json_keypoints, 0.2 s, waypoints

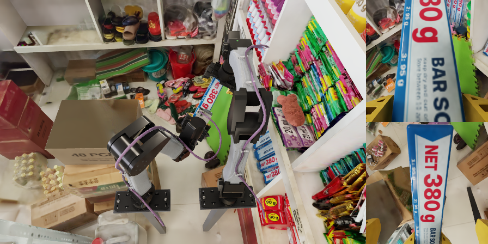R 410 -153 178, 24 17 -96, -43 -87 -26, 88. L 312 -70 68, 85 -30 -44, -44 -85 -28, 57. Camera -195 9 870, 53 -1 -85, -4 -100 -1
{"right": {"points": [381.5, -173.6, 292.3, 433.2, -106.3, 191.6, 386.9, -200.0, 163.4]}, "left": {"points": [210.0, -34.6, 121.1, 294.8, -102.7, 57.6, 328.8, -37.4, 79.2]}}

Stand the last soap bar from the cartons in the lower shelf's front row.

{"right": {"points": [380.1, -168.7, 277.2, 429.9, -104.2, 175.4, 386.3, -192.0, 149.1]}, "left": {"points": [210.0, -34.6, 121.1, 303.9, -85.3, 63.3, 319.8, -54.8, 73.5]}}
